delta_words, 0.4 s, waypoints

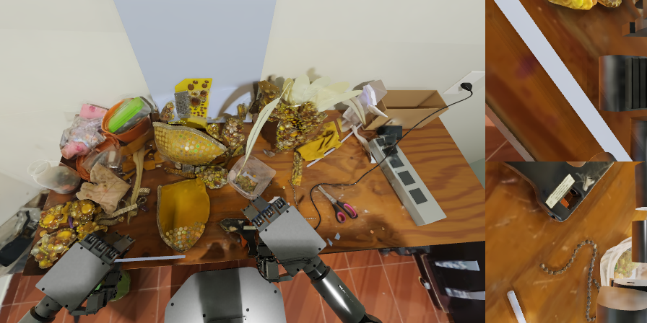R 96 551 80, -20 97 16, 16 19 -97, 24, tips -60 -74 131, -63 -103 127, -39 -120 127, -6 -90 65. L -270 659 20, 13 99 9, 14 -11 98, 0, tips -58 98 110, -55 110 109, -23 105 98, -11 105 32. Camera 674, 8 90 44, 100 -9 0

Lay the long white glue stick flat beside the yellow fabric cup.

R down 1 tipaway 0 open 2t500500500i500501499m500501499r500500499 L left 2 down 4t500500501i500500500m500500500
